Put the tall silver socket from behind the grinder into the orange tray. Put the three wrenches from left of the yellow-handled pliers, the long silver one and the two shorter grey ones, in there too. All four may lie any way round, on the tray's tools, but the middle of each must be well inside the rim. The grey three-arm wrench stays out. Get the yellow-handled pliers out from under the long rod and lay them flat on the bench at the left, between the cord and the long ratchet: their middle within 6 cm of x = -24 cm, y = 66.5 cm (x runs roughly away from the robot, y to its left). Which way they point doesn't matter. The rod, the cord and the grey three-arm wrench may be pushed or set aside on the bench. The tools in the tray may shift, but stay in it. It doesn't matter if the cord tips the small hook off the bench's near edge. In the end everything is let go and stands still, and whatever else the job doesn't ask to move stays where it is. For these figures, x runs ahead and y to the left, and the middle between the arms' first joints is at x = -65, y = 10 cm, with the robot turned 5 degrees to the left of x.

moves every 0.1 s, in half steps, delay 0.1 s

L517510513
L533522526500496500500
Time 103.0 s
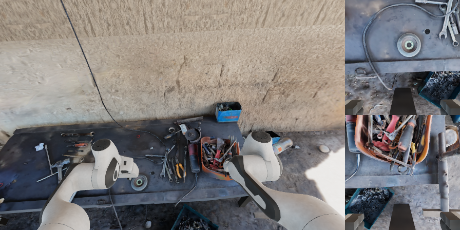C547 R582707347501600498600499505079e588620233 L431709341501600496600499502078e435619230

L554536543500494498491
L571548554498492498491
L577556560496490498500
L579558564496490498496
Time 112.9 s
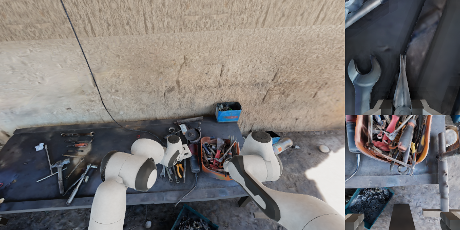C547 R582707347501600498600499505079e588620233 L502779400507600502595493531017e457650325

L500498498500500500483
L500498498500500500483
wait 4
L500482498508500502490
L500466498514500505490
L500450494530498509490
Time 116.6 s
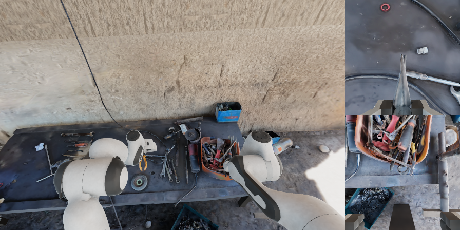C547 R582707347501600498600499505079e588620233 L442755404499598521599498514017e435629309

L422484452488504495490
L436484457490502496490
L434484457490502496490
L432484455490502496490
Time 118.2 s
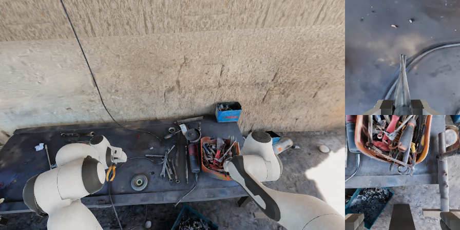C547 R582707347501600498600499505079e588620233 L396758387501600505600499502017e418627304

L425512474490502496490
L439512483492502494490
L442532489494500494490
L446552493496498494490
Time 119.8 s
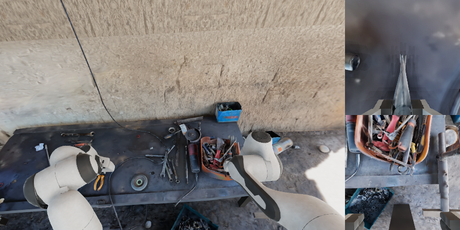C547 R582707347501600498600499505079e588620233 L374778381502600499600498500017e405639314

L492514506
L492508506
L492502506
L492502504
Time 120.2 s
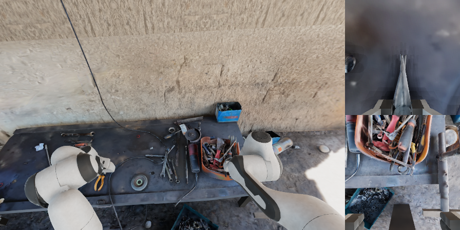C547 R582707347501600498600499505079e588620233 L374779381502600499600498500017e405641315

L494502504
L494502504
L496502502
hold
hold
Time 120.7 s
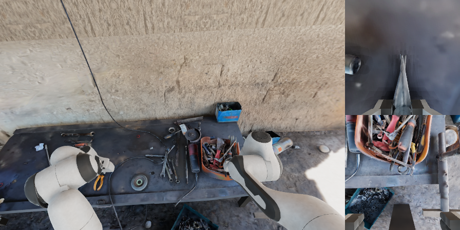C547 R582707347501600498600499505079e588620233 L372780381502600500600498500017e404641315

L506502500
L506502500
L506502500
L506502500
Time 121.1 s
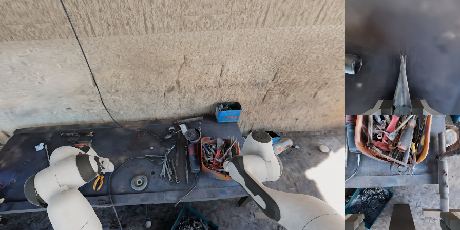C547 R582707347501600498600499505079e588620233 L372780381503600500600497501017e404641315

L506502500
L506502500
L506502500
R480510507 L504502500500500498514
R459518514500502500500 L502500500500500498513
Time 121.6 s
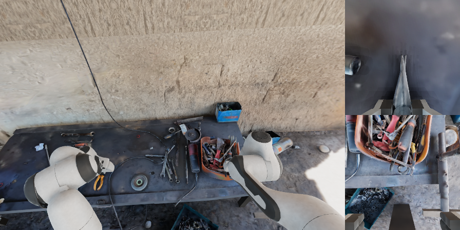C547 R582707347501600498600499505079e588620234 L373780381503600500600497501017e404641315

R435530525500504500492 L500486498500500500513
R416542532500506502492 L496468498
R406550537498506502500 L494452498
R430542531496506502500 L494452498
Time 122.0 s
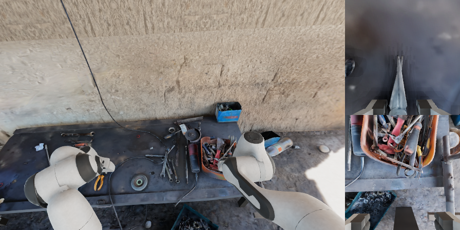C547 R574709350502600500600498504068e587619237 L374780382504600500600496501029e404641315

R430540533496506502496 L494432496
R426538536496506504500 L496416492
R414540540496508504500 L497402490
R428534532496506504500 L499414488
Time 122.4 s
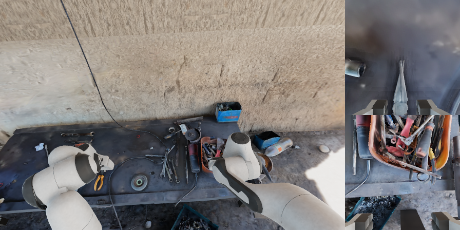C547 R565715353503600500600497503062e586616245 L373774383504600500600496501029e405638312

R424538534496506504496 L501412480
R420540538496506504500 L501412470
R410544540498508504500 L504406464
R424538534496506504505 L504420464
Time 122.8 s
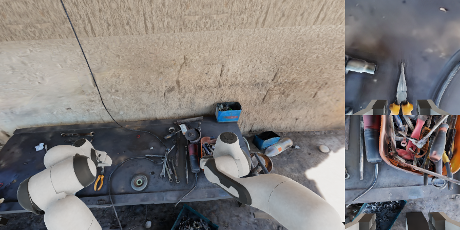C547 R555719357503600500600497501056e584614254 L372764384504600500600496501029e408633308

R422540534496506504496 L504418458
R418542536496508504500 L504416450500500504500
R410544540498508504500 L505410446
R424538532496506504505 L504424450
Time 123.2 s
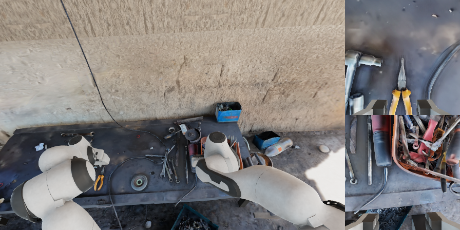C547 R545723361502600500600498499050e581614264 L372754382504600500600496501029e411628302

R424540534496506502496 L505422446502500506500
R422542536498506502500 L503420442502500506500
R414546542498506500500 L503416438502500508500
R430540535498504500506 L501430444500500506500
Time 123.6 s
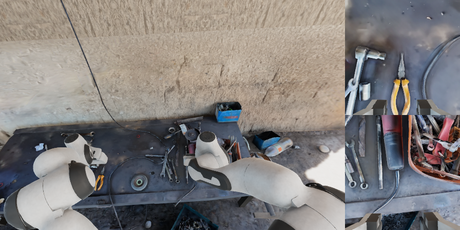C547 R534728364501600500600499496043e579614274 L372745378503600500600497501029e415623295

R426542536498504500496 L500448452500500506500
R422544538 L500468460
R414546542500506500500 L500482468
R428540534500504500507 L497488470
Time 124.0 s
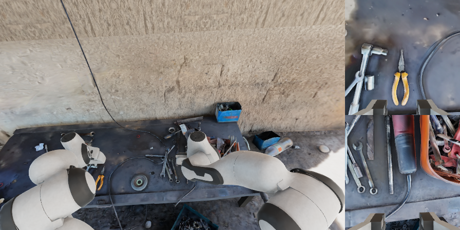C547 R524732368501600500600499494037e576616284 L373739375502600501600498501029e418620289

R424544534498504500496 L497488472
R422546538 L497486476
R412548542500506500500 L499486484
R426540534500504500507 L500490492
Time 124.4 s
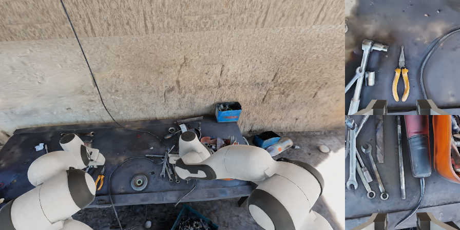C547 R514737372501600499600499493031e572619293 L372738372502600500600498501029e418619288

R424546536500504500500 L502496498
R424548538500504500496
R416552542500506500500 L500506506
R432544537 L500506506
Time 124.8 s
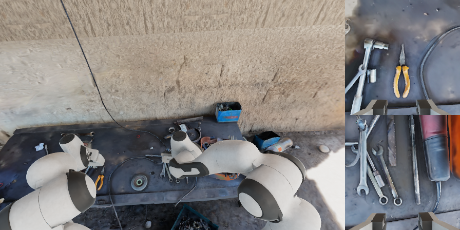C547 R504742375500600499600499491029e568624302 L372737371500600500600500500029e420618286

R430550537500504500508 L498506506
R428554540502506498500 L498506506
R424556542502506498500 L498506506
R434550537 L498506504
